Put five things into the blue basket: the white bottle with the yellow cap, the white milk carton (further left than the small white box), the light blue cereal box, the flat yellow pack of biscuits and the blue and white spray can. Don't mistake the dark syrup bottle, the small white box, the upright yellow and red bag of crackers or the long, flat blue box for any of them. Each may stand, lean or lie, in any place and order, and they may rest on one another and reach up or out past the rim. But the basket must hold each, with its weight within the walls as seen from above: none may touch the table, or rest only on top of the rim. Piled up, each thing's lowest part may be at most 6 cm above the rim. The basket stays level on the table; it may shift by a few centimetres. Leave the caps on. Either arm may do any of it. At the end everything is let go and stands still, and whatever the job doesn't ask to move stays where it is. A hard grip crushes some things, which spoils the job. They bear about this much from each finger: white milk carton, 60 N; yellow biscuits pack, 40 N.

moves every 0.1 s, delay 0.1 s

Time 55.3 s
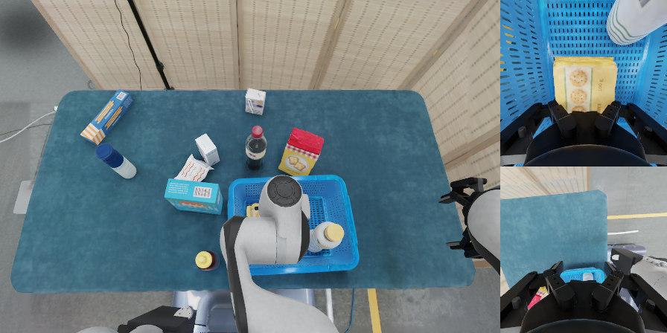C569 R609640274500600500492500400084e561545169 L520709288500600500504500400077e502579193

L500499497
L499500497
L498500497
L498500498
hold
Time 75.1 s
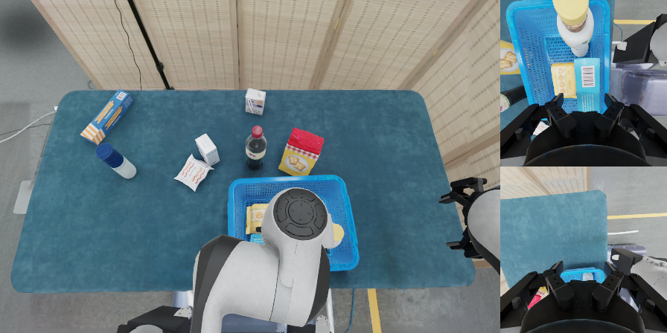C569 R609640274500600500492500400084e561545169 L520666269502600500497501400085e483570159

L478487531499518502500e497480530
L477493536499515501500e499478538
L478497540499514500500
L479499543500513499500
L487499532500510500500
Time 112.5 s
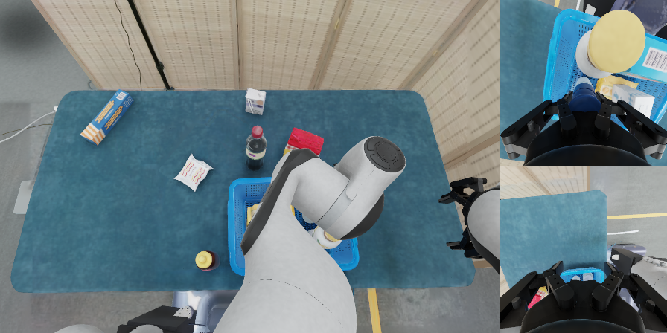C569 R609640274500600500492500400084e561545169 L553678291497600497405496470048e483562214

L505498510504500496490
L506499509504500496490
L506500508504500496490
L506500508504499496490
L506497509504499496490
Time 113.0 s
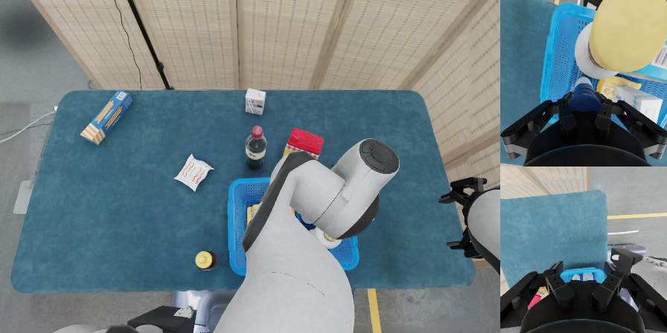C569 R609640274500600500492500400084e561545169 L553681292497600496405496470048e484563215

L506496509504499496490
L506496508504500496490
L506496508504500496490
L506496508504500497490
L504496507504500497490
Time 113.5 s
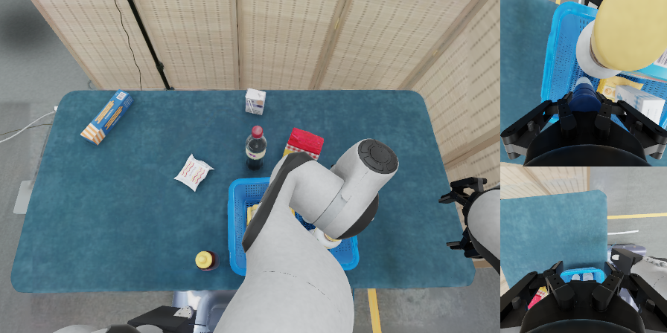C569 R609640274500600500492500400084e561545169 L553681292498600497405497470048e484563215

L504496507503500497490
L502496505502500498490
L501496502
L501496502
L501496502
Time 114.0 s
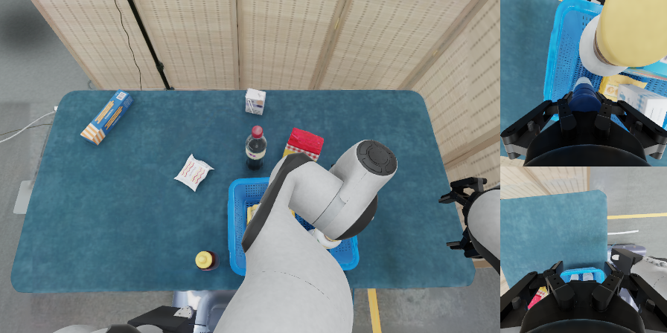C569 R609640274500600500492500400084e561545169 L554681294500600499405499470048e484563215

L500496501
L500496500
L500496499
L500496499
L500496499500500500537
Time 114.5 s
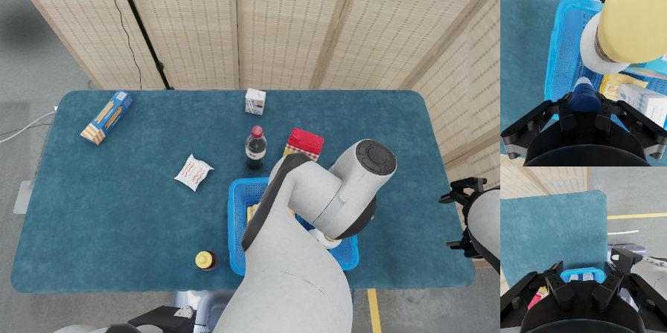C569 R609640274500600500492500400084e561545169 L554681294500600500405500470048e484563216

L500496499500500500537
L500496499500500500537
L499498499500500500530
L498500499500500501521
L498502499500500501513
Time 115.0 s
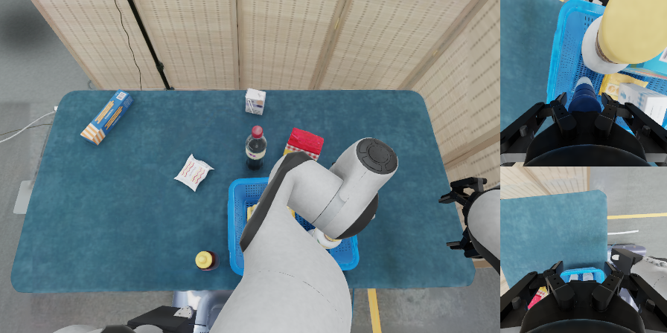C569 R609640274500600500492500400084e561545169 L555680294501600500405501470077e484562215

L497503499
L497503499
L498503499
L498502499
hold
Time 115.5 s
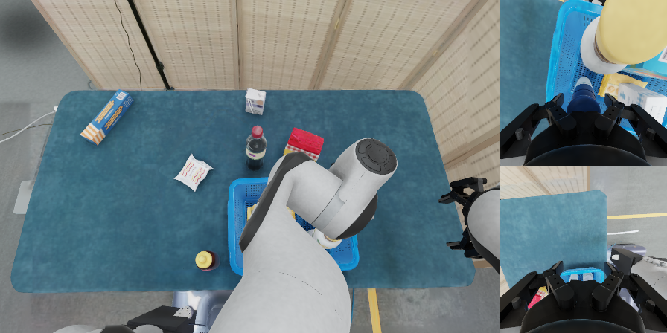C569 R609640274500600500492500400084e561545169 L554680294501600500405501470085e483562215

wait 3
L501489500
L501478500
L501462500
L500448500
L495439499
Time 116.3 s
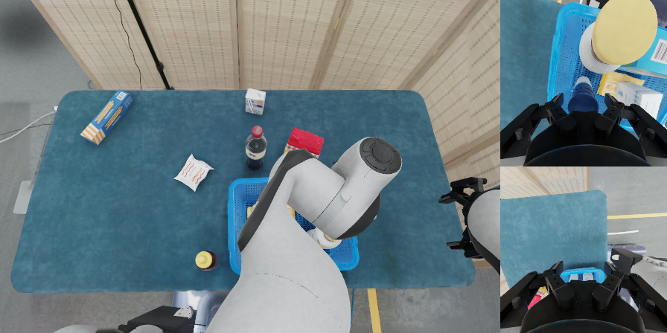C569 R609640274500600500492500400084e561545169 L554676294500600501404500472085e481561215

L489436498
L476447495
L465459493
L457471491
L465483489
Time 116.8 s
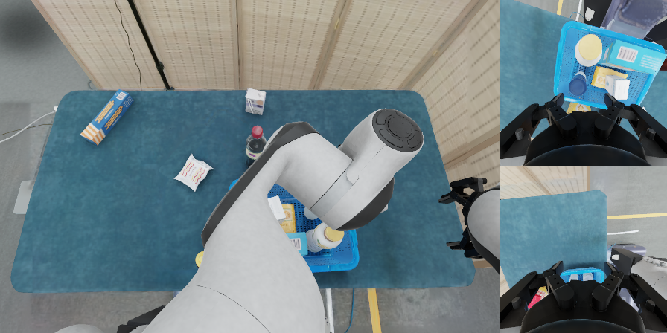C569 R609640274500600500492500400084e561545169 L548657295500600502404500472085e470553213

L462488487498498500500
L460490486
L454489486
L465490487499498498500
L463490487499498497500
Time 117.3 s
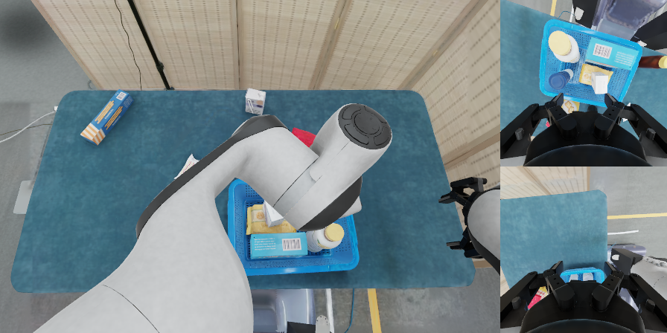C569 R609640274500600500492500400084e561545169 L534653293498600501404498472085e457548212

L461491487499498497500
L456491488499498497500
L466493490499498497500
L464492490499498497500
L461492491500498497500
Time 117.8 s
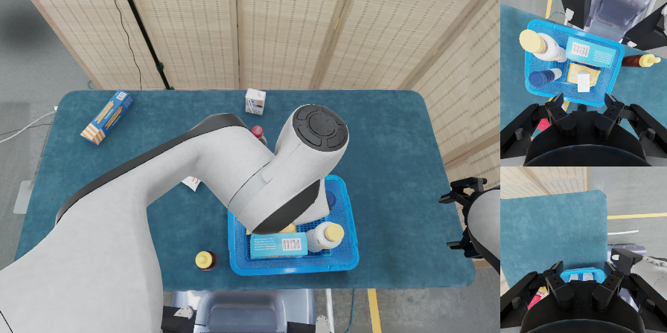C569 R609640274500600500492500400084e561545169 L520651290498600500404498472085e442545211

L455492491500498497500
L465492492500497497500e458499488
L463491490499497497500e457501485
L460491490500498498500
L454491490
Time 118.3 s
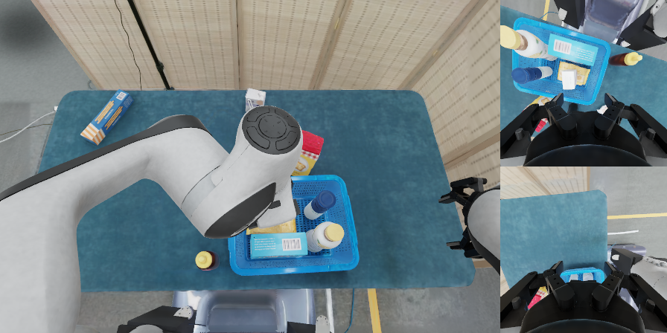C569 R609640274500600500492500400084e561545169 L506650288499600500404499471085e428545208

L464492491
L463490490
L460490490
L454490490
L464491491
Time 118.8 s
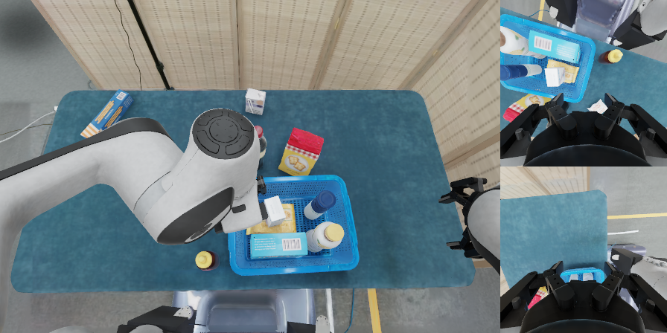C569 R609640274500600500492500400084e561545169 L492649286498600500404498470085e416546204

L463490491
L464491491
L464491492
L466492493
L474493494
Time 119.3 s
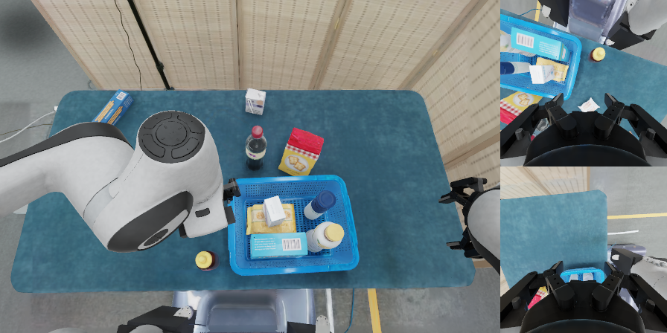C569 R609640274500600500492500400084e561545169 L479647284499600500405499470085e405549198

L478493494
L481494495e488506482
L483495496e491505483
L484495497
L485495497
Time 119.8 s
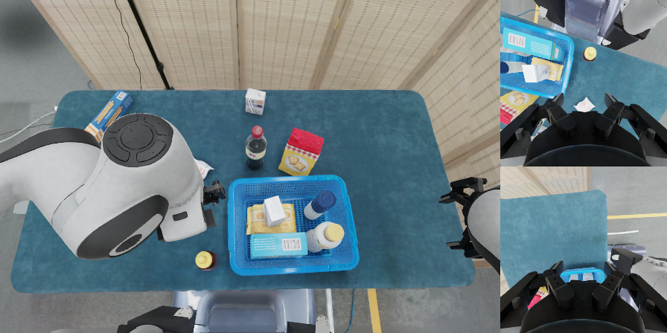C569 R609640274500600500492500400084e561545169 L473646283500600500405500470085e400552193

L485495498
L485494498
L487494498
L490495498
L492495498
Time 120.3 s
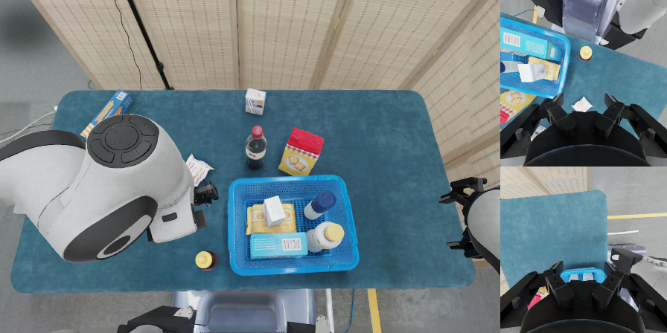C569 R609640274500600500492500400084e561545169 L469646282500600500405500470085e398553190

L494496499
L494496499
L495496500
L495496500
L495496500
L497497500
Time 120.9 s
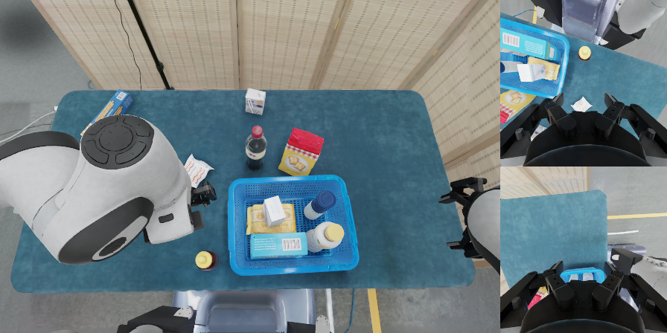C569 R609640274500600500492500400084e561545169 L468645282500600500405500470085e397553189

L498498500
hold
hold
hold
hold
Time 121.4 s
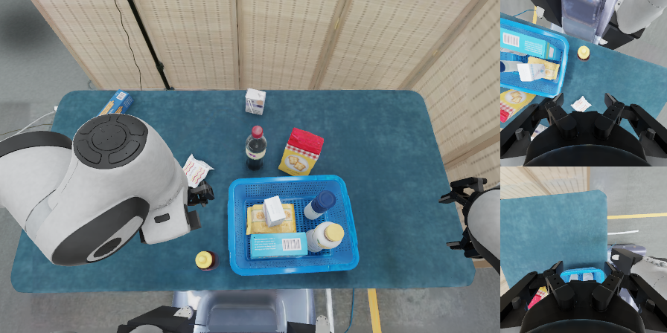C569 R609640274500600500492500400084e561545169 L467645282500600500405500470085e397554188

hold
hold
hold
hold
hold
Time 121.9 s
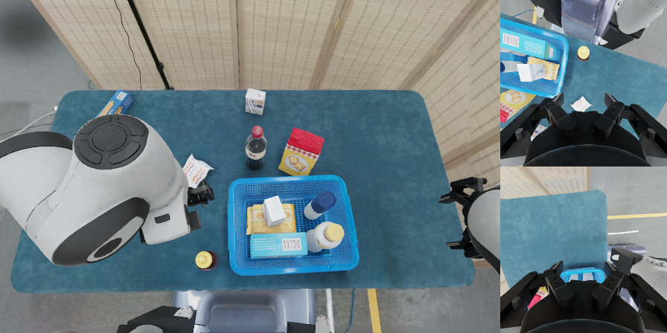C569 R609640274500600500492500400084e561545169 L467645282500600500405500470085e397554188

hold
hold
hold
hold
hold
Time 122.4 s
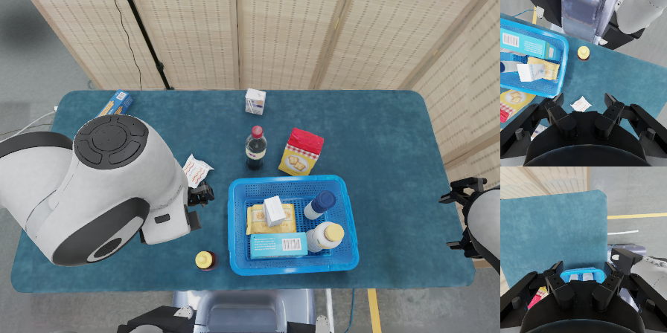C569 R609640274500600500492500400084e561545169 L467645282500600500405500470085e397554188

done
